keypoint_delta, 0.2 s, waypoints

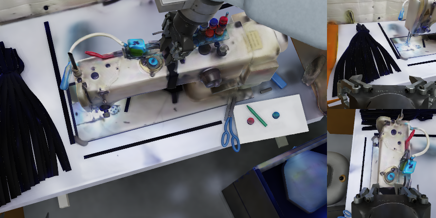R 4 812 378, -29 95 -9, -30 0 95, 34. L -323 966 46, 1 59 81, 100 -2 0, 103. Camera 1095, 0 95 30, 100 0 0

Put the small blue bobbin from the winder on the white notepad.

R495500504501499495498500503
